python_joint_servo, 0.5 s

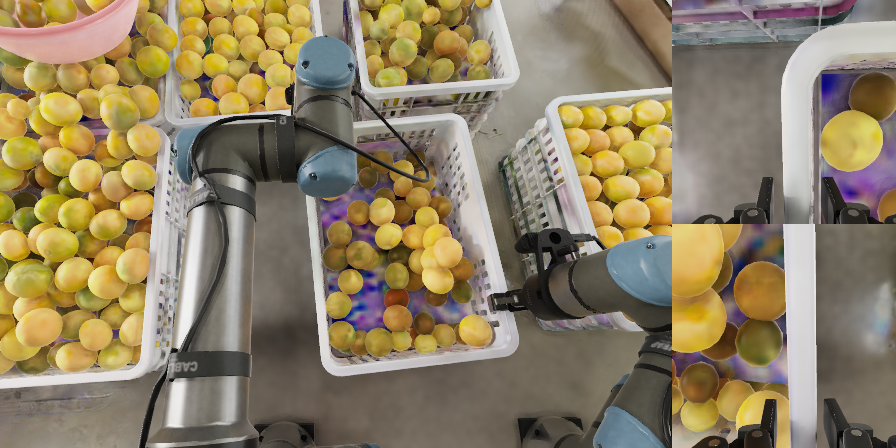R joints -43 -67 -120 -79 97 43, 310 -124 264, -2 12 -99, 7 -99 -12, 34. L joints -88 -103 -86 -83 99 -2, 578 237 266, -1 13 -99, 7 -99 -13, 35. Camera 256 190 958, 29 -1 -96, -2 -100 1
right.servo_j([-0.746, -1.175, -2.090, -1.378, 1.694, 0.746])
right.gripper.move(0.034)
left.servo_j([-1.529, -1.796, -1.500, -1.452, 1.721, -0.039])
left.gripper.move(0.035)

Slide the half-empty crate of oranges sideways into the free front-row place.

right.servo_j([-0.754, -1.192, -2.133, -1.300, 1.713, 0.730])
left.servo_j([-1.526, -1.798, -1.545, -1.406, 1.731, -0.048])
left.gripper.move(0.034)
